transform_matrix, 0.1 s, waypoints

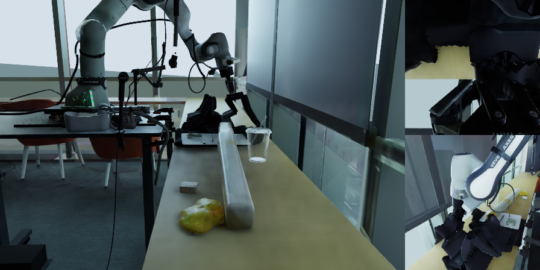R 675 254 178, 25 0 -97, -3 100 -1, 31. Camera 512 -1566 365, 0 98 -22, 100 0 0
matrix: -0.968 -0.025 0.251 0.675 -0.026 1.000 0.001 0.254 -0.251 -0.006 -0.968 0.178; gripper: 0.031

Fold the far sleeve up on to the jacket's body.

matrix: -0.966 -0.015 0.257 0.657 -0.014 1.000 0.007 0.252 -0.257 0.004 -0.966 0.192; gripper: 0.000
